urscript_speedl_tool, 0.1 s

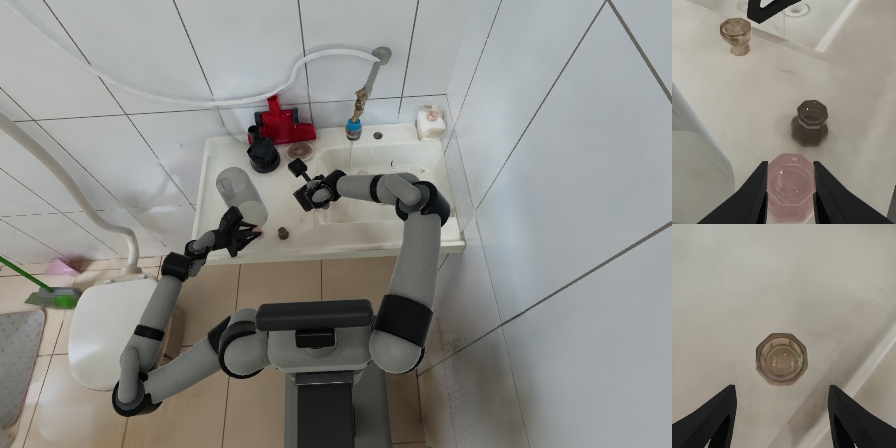R -116 967 615, -38 82 42, 74 0 67, 49. L -259 958 488, 74 48 46, 53 -1 -85, 23. Camera 1028, -2 88 47, 100 2 0

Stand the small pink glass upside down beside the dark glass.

speedl(in_tool([0.005, 0.008, 0.117, 0.01, -0.01, -0.04]), a=5) # right
rq_move(114) # right
speedl(in_tool([-0.062, -0.002, 0.065, 0.00, 0.00, 0.00]), a=5) # left
rq_move(255) # left
